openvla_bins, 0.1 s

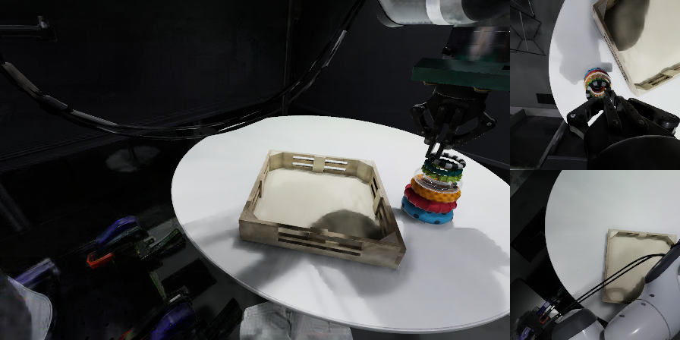R 361 -36 482, 0 86 52, -69 -37 62, 11. Camera 361, 0 -85 -52

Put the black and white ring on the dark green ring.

128 128 128 128 128 128 10
